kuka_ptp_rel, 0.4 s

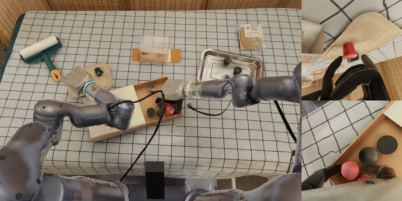R joints 63 -89 10 -69 -138 19 47, 338 -34 25, -45 2 -89, 40 90 -17, 33, tips -2 95 118, -16 123 141, -25 79 102, -36 79 79, -53 78 71. L joints -57 -120 -34 -60 4 100 45, 435 288 37, 67 -26 -70, 51 84 18, 39, tips 35 90 118, 61 123 134, 54 77 86, 61 79 67, 72 81 52. Camera -3 -1 860, 41 4 -91, 7 -100 -2

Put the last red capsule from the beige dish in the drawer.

R: PTP_REL {A1 1.00, A2 2.41, A3 0.57, A4 -3.01, A5 0.48, A6 -1.29, A7 0.65}
R: GRIP(40.3)
L: PTP_REL {A1 -2.17, A2 -1.18, A3 3.07, A4 4.66, A5 -3.96, A6 -2.58, A7 -3.37}
L: GRIP(0.0)
L: SET_thumb({thumb_x -3.1, thumb_y 3.4, thumb_z -5.5})
L: SET_index({index_x -0.3, index_y -7.1, index_z -2.0})
